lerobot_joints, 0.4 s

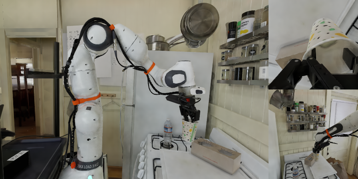R joints 1 -10 0 -134 1 136 -4, 532 11 246, 21 1 -98, -6 100 0, 52. Camera 57 -621 488, 22 97 -9, 97 -22 5
{"j1.pos": 1.3, "j2.pos": -10.4, "j3.pos": -0.5, "j4.pos": -134.3, "j5.pos": 1.0, "j6.pos": 136.1, "j7.pos": -4.4, "grip.pos": 59}

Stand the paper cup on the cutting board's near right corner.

{"j1.pos": -0.9, "j2.pos": -21.6, "j3.pos": -4.3, "j4.pos": -146.8, "j5.pos": 2.3, "j6.pos": 140.1, "j7.pos": -8.7, "grip.pos": 60}
